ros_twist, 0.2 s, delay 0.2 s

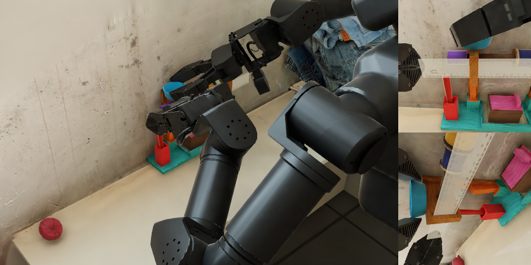R 526 133 223, 56 67 -49, -77 64 0, 59. L 495 225 177, 82 0 -57, -57 0 -82, 0. Camera -318 775 904, 60 -51 -61, -65 -76 0

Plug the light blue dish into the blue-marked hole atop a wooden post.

right_twist: {linear: {x: -0.001, y: -0.001, z: -0.007}, angular: {x: 0.00, y: 0.00, z: 0.00}}
right_gripper: {position: 0.074}
left_twist: {linear: {x: 0.000, y: 0.001, z: 0.003}, angular: {x: 0.00, y: 0.00, z: 0.00}}
left_gripper: {position: 0.000}
